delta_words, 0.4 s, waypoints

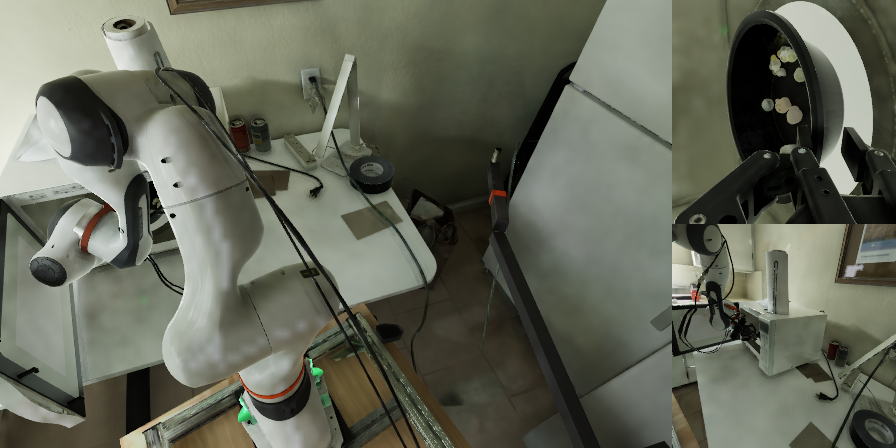R -592 766 690, -10 53 84, 8 85 -53, 29. Camera 862, 0 74 67, 100 0 0

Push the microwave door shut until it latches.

R up 6 away 1 open 9
